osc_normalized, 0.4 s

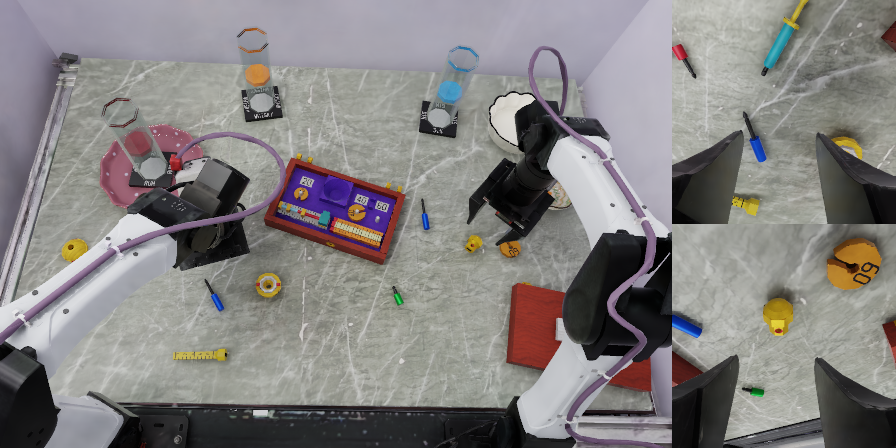R 353 -291 75, 0 1 -100, -66 -75 -1, 56. L 288 178 84, 37 11 -92, 31 -95 1, 56. Camera 11 12 851, 40 -4 -92, 1 -100 5

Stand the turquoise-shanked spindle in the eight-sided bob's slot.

[0.000, 0.000, 0.000, 0.000, 0.000, 0.000, -0.26, 0.135, 0.464, -0.068, -0.077, 0.184, 0.424, 0.22]
